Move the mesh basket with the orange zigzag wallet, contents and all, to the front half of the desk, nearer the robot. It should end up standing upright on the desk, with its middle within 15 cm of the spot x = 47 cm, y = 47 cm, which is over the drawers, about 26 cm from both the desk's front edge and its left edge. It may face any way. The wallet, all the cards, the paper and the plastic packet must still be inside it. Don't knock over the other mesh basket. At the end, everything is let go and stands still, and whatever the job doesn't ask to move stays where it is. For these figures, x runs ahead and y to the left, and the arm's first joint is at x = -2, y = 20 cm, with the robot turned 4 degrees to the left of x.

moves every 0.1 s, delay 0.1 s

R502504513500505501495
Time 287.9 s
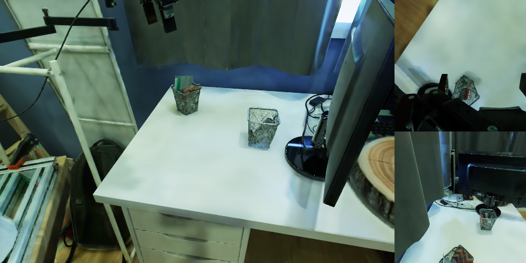C535 R484526370515598509451500587088e377440298

R504509526500509502495
R506513539500513503489
R510514549500516503492
R513515553500517503495
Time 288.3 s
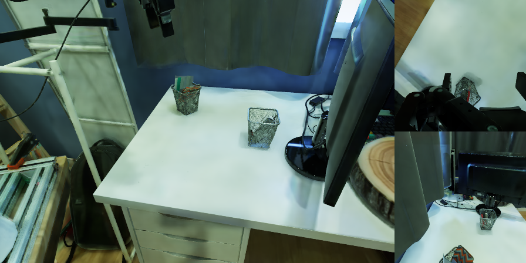C535 R483529375514599507458499591078e379439300

R514510540500513503500
R516510539500513502492
R517510540500515502492
R517511545499517502494
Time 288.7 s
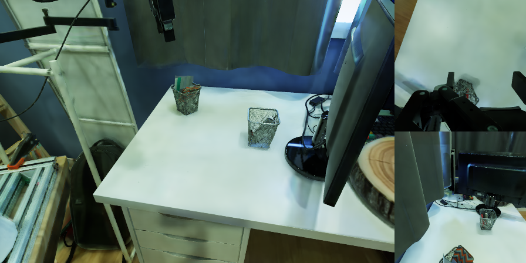C535 R484534388512599506472498596067e390438308

R514509537499513502500
R515510539500513502493
R516510541500514502493
R517511546500516502495
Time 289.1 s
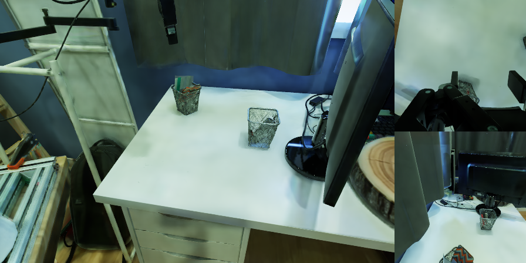C535 R485537398510599504484498599062e399437313

R514509538500513502500
R514510540500513503492
R514511541500515503492
R514512546499516503495
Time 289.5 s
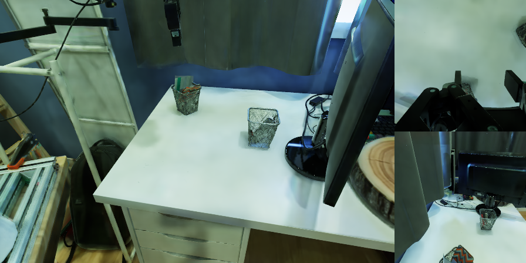C535 R487541409509600503497497600055e409439318

R511509537499513503500
R510511539499513504492
R510511541499514504492
R510512546498516504495
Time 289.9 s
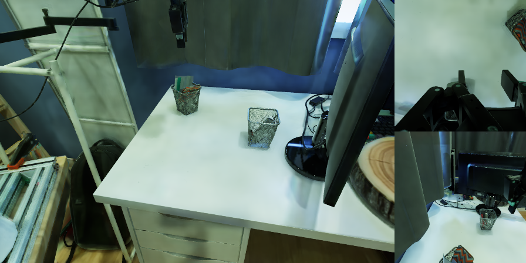C535 R490545421506600502512497599044e421443325

R508509537498513504500
R509512539498513504492
R511513540498515504492
R512515544498517504494
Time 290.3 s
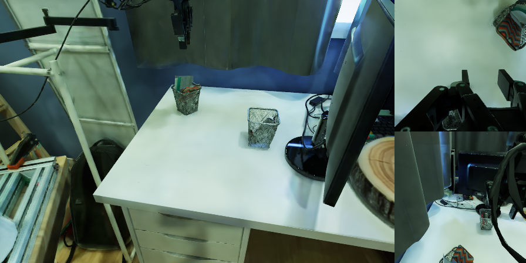C535 R491549432503600502524498597036e430449331

R511511535498513503500
R511514536498513503492
R512515538498514503492
R513516543498517503495
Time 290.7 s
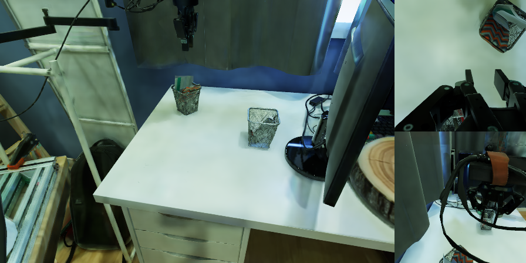C535 R492553441500600501535499594030e436455338

R511513535498513502500
R512516536498513502500
R512518537498515502500
R513520541498517503500
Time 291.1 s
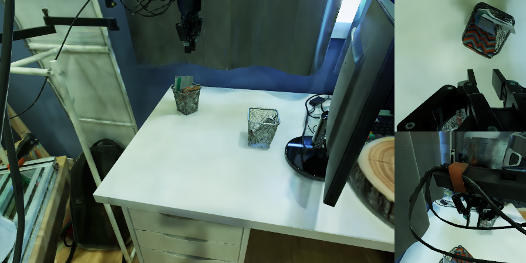C535 R494558452497600501549500587028e442465347

R511516533498513502500
R511520533498513502500
R511523534498515502500
R511525535498516502500
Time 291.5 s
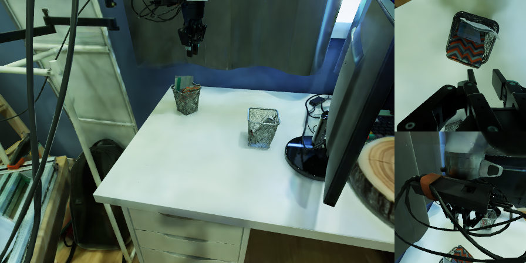C535 R495565461494600501560502580028e444476355

R509521530498513502500
R507522524499512502500
R506520518499511502500
R505518514499510501500
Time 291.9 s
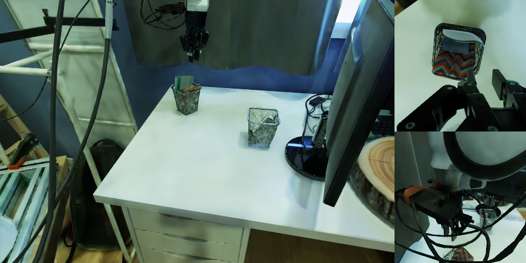C535 R496573469493600501568504573028e446487362

R504515511499509501500
R503511509499508501500
R502508508499507501500
R501506507499506502500
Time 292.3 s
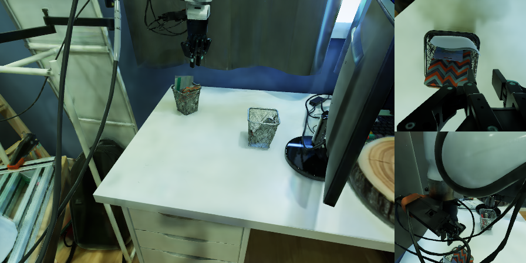C535 R497578471492600502573505569028e446492365

R501505506499506502500
R500506506499505502500
R500506505499505501500
R500503504499504501500
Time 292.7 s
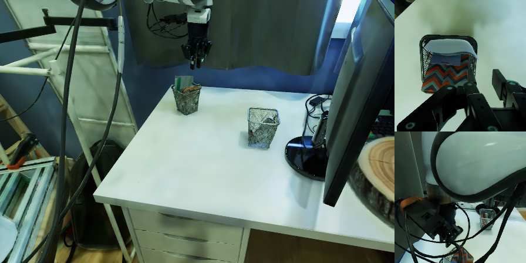C535 R497580472491600502575506566028e446496366

R500500503499504501500
R500498502500503501500
R500496501
R500496501
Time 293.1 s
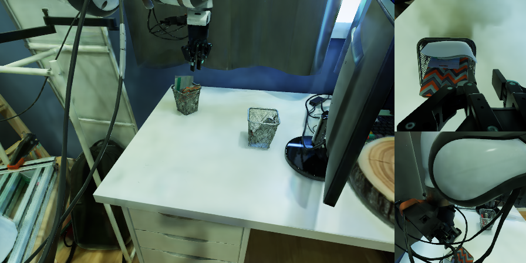C535 R497582473491600502576506564028e446498367

R500496501
R500497500
hold
hold
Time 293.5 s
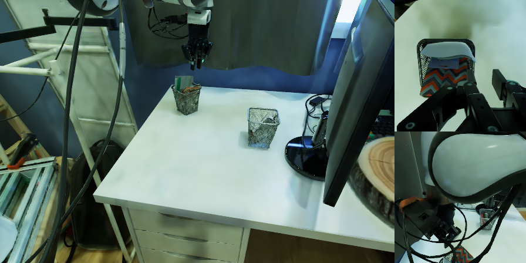C535 R497581473490600502577506563028e446498367

hold
hold
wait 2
R501512497
R502523493
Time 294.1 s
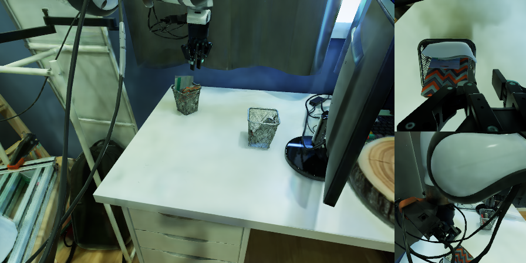C535 R497581473490600502577507563028e445499367

R501536493
R500546493
R499540495
R499536497
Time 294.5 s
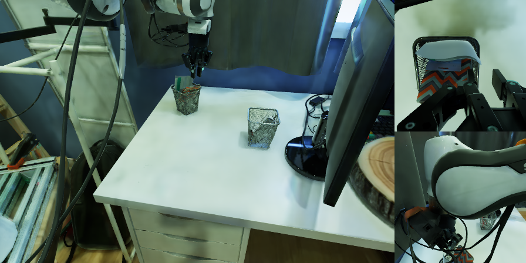C535 R497590471490600500578508563028e446501368

R498532498
R499524500
R499518500
R499510501502498499473
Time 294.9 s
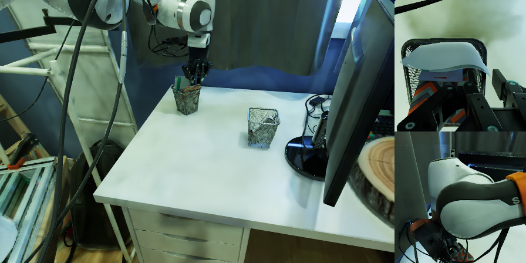C535 R497600470490599500578508562028e447504368

R500505501502498499473
R500501501502498499476
R500500501502498499485
R500500501502498499494
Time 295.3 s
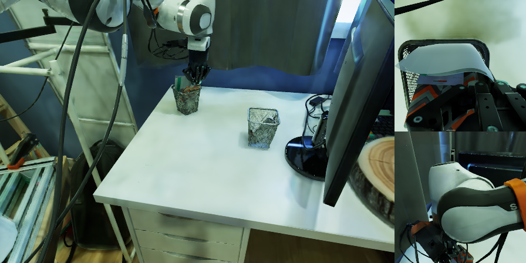C535 R497601470490599500578508562005e447505368

R500500501502498499495
R500501500501498499495
R499501498501498500495
R499501498
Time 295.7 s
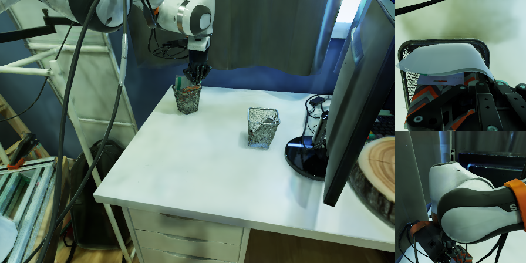C535 R497601471490600501578507562005e447505368

R499501498
R499501497
R499501497
R499493497
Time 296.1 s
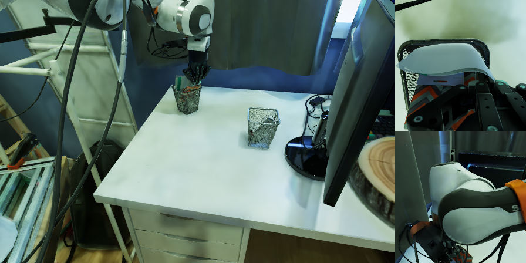C535 R497601471491600502577506563005e447504368

R500486497
R501474492
R502463488
R501465490
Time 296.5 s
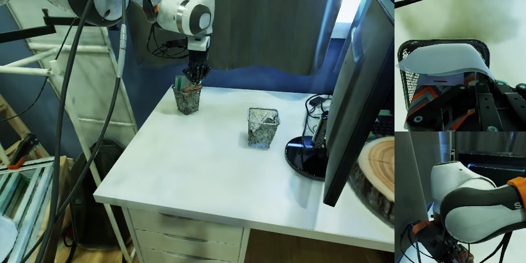C535 R497600470491600501577506564005e447502367

R499471494
R496481498
R495488501
R495492502
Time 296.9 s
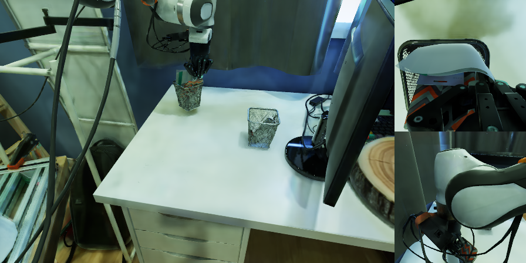C535 R498594467491600501577506564005e448496365

R496491504
R498491504
R499492503
R500495501
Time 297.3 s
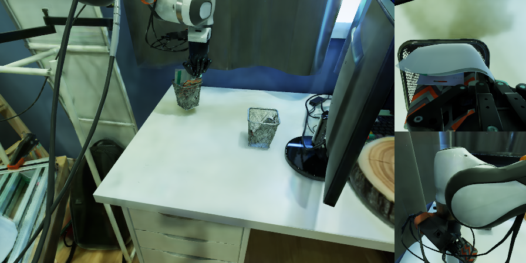C535 R497593468491600502577506564005e447495364

R500498500
hold
hold
hold
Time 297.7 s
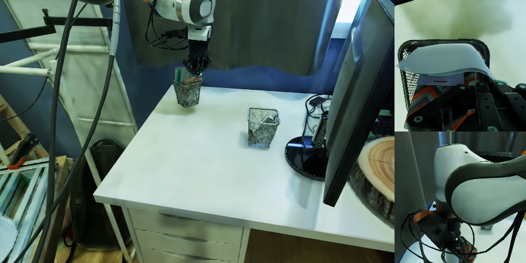C535 R497592468490600502577506564005e447494364

hold
hold
hold
hold
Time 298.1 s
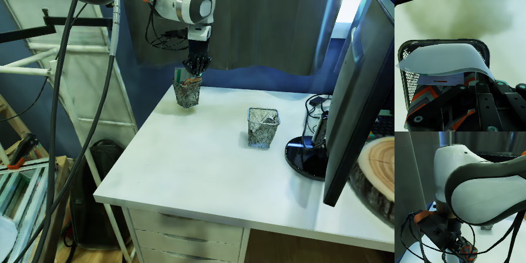C535 R497592467490599502577507564005e448493364

hold
R504499490
R506498479
R509497465
R509495454
R508494450
R506493446
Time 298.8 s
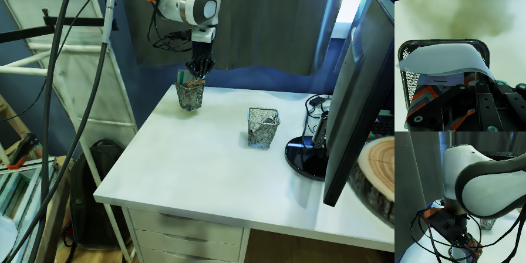C535 R502592458489599501578508562005e450488359

R504494445
R502495447
R501496446
R502497445
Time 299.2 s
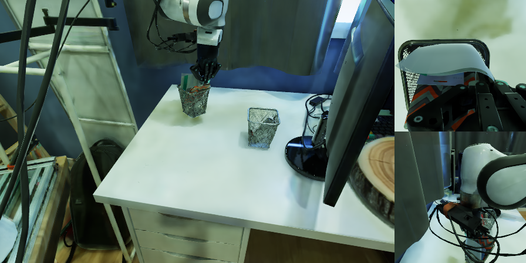C535 R505591446489599501578508562005e451480353

R502497447
R503498446
R504498446
R505498448501498498495
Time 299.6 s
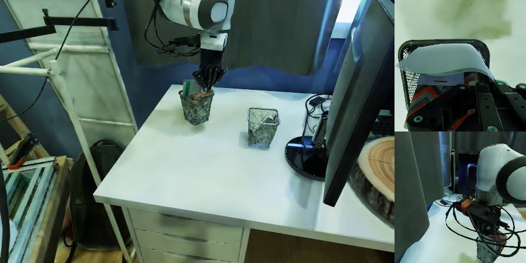C535 R507591431488599501578509562005e451472345

R505500447501499497495
R506501447501499497495
R506502449501499497495
R506504452501498497495
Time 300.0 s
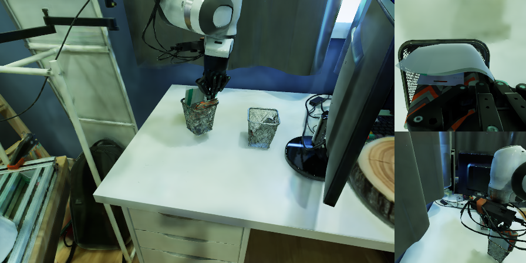C535 R510592419488599500578509562005e451467339

R506505457502498497495
R505506463502498497495
R502503473502498497495
R501505480501499497495
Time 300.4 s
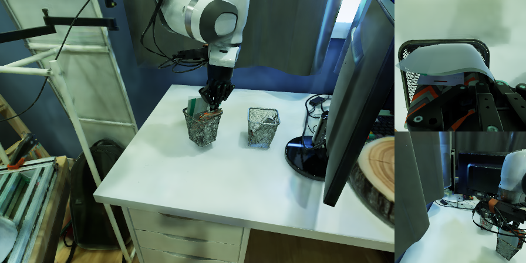C535 R512595407488599501578509563005e451464335

R501506485501499497495
R501507487501499497495
R502508489501498497495
R503508492501498497495
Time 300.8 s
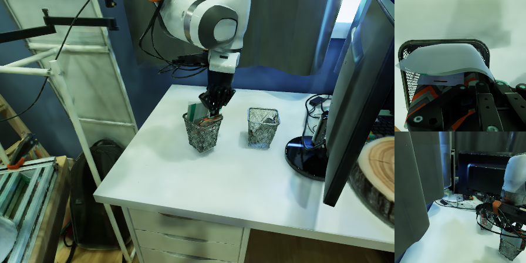C535 R512597404488599500578509562005e451464334

R503509494501498497495
R503510496502498497495
R503512496502498498495
R504511497501498498495
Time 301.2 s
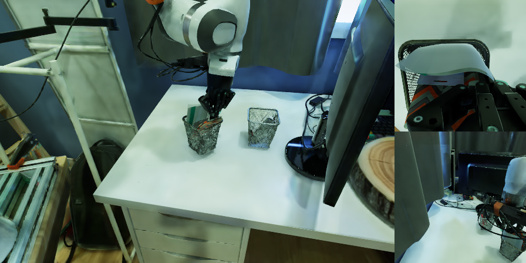C535 R511598403488599500578509562005e451464334

R504509497
R505507498501499497495
R506505499502499497495
R506504499502499497495
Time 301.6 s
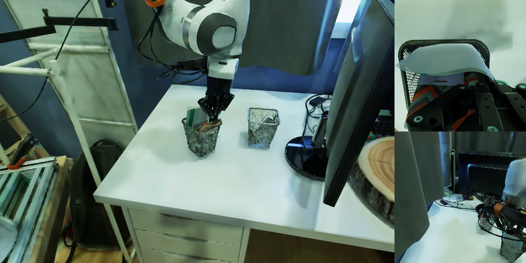C535 R511600403488599500578509562005e451464334

R505504498501499497495
R503504498
R501503499
hold
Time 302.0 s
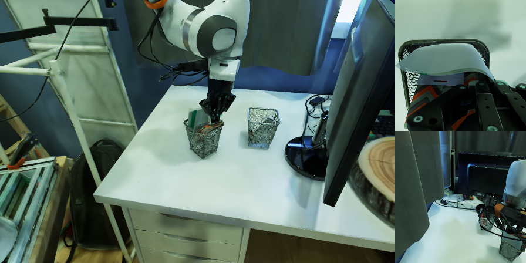C535 R512601402490599501577507563005e451464334

hold
hold
hold
hold
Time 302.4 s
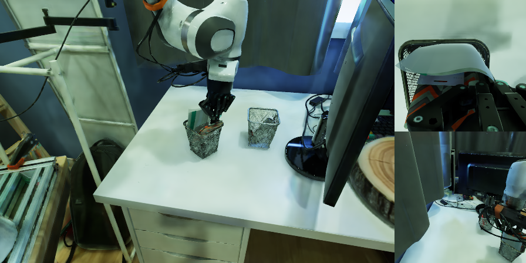C535 R512601403491600501577506563005e451464335

hold
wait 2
R501499500500500500514
R501499500500500500513
R500499500500500500512
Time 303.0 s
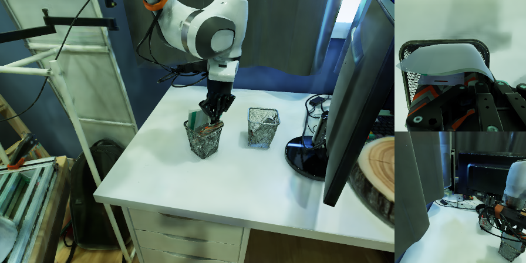C535 R512601403491600501577506563010e451464335

hold
hold
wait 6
R502488500500500500506
R504477501500500500506
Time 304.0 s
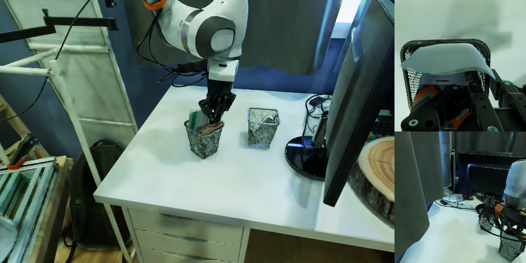C535 R512601403491600501577506563019e451464334

R506454500
R506435498
R505421497
R503415497
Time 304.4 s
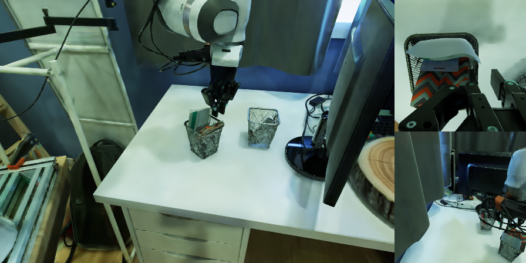C535 R515589403493600501577505563024e447460333

R499439497
R496466498500499503500
R494491498500499504500
R494504499500500504500
